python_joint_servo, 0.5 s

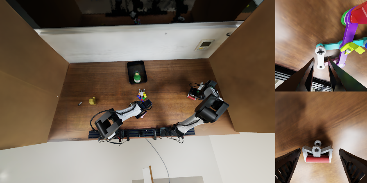R joints -42 114 73 -35 -2 -9, 317 -514 35, 20 -13 -97, -52 -85 1, 96. L joints -55 101 56 -45 2 -91, 157 10 30, -4 -2 -100, 59 -81 -1, 34. Camera 28 26 910, 37 0 -93, -4 -100 -1
right.servo_j([-0.724, 1.991, 1.273, -0.615, -0.036, -0.152])
right.gripper.move(0.096)
left.servo_j([-0.966, 1.756, 0.973, -0.782, 0.029, -1.586])
left.gripper.move(0.034)

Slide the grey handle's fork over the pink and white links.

right.servo_j([-0.720, 2.013, 1.246, -0.603, -0.045, -0.156])
left.gripper.move(0.035)
